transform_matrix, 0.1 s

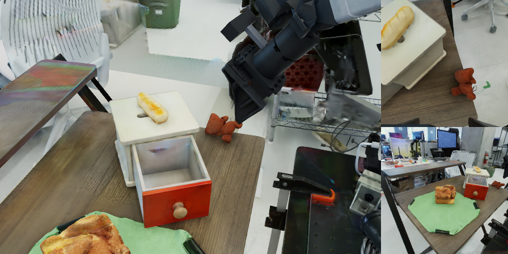R 374 -212 113, 62 -7 -78, -16 -99 -3, 74. Camera 266 450 531, 27 -78 -57, -95 -33 0
matrix: 0.768 -0.159 0.620 0.374 -0.145 -0.987 -0.073 -0.212 0.623 -0.034 -0.781 0.113; gripper: 0.074

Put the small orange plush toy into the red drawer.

matrix: 0.730 -0.016 0.683 0.393 -0.007 -1.000 -0.016 -0.263 0.683 0.007 -0.730 0.103
